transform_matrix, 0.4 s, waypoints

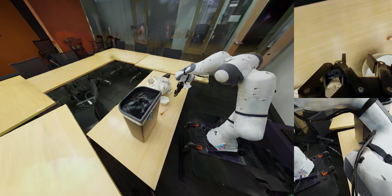R 375 -413 104, 14 25 -96, 46 84 29, 44. Camera 512 407 828, 20 -67 -71, -96 -27 -2
matrix: -0.876 0.460 0.144 0.375 0.482 0.839 0.251 -0.413 -0.005 0.289 -0.957 0.104; gripper: 0.044

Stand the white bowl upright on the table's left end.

matrix: -0.511 0.824 0.245 0.416 0.860 0.489 0.150 -0.380 0.003 0.287 -0.958 0.102; gripper: 0.043
